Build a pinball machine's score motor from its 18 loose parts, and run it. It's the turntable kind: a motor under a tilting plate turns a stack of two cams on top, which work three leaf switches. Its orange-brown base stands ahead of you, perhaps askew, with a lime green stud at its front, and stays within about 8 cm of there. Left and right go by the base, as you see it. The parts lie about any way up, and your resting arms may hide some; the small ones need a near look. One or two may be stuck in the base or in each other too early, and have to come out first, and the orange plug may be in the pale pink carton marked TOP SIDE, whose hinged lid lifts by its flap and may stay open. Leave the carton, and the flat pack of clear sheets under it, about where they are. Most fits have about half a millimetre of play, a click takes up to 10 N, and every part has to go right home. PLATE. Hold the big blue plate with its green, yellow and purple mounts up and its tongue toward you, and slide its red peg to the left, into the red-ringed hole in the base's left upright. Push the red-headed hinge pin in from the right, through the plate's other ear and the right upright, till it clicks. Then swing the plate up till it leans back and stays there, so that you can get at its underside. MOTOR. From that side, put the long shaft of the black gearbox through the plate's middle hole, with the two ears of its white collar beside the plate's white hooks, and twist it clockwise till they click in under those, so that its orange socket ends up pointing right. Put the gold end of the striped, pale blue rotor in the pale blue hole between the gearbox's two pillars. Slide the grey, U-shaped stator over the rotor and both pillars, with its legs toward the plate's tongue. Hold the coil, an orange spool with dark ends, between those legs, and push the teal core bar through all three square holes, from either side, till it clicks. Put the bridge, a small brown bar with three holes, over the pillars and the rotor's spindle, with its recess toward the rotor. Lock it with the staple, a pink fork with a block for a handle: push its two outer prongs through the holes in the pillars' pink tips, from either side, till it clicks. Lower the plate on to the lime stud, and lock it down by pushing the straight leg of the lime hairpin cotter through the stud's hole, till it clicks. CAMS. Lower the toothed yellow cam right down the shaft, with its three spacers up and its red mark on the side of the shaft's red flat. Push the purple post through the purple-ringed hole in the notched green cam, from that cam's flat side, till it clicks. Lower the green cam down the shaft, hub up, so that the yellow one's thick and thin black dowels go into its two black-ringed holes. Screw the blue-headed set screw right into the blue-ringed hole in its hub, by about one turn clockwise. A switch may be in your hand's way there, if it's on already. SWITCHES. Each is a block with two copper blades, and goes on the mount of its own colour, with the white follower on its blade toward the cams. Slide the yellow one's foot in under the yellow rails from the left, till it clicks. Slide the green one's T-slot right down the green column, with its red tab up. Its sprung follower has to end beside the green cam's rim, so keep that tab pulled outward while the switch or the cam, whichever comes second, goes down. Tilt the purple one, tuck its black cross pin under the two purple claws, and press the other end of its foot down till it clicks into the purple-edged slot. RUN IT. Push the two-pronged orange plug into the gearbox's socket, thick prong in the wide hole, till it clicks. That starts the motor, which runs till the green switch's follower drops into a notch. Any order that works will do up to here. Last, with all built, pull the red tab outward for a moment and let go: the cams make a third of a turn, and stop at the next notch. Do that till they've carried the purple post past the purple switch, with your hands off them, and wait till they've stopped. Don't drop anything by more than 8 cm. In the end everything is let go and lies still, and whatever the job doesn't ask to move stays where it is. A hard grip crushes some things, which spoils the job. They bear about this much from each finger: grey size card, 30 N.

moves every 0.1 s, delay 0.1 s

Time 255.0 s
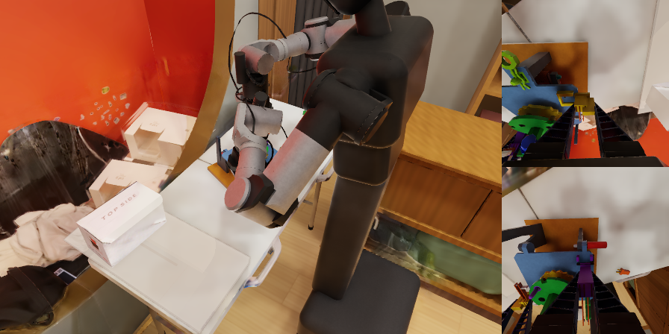C543 R511702508502600497579500561022e561626544 L492707461483596521421499439036e504650380

L505500504
L505500503
L504500503
L504500503
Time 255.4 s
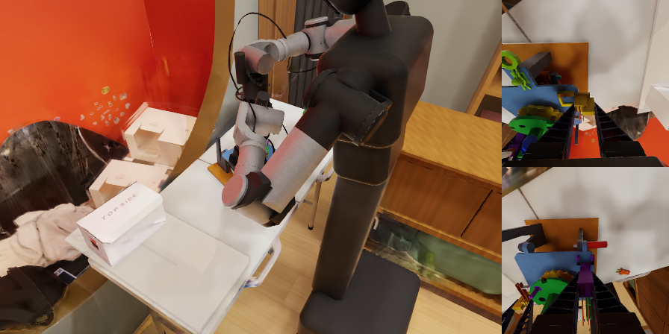C543 R511702508502600497579500561022e561626544 L492708461482596520421498439036e503649381

L504500503
L504500503
L504500503
L504500503
L504500503
L504500503
L504500503
L504500503
L504500503
L504500503
L504500503
L502500501
L500500499
L498500498
L496500497
L497500497
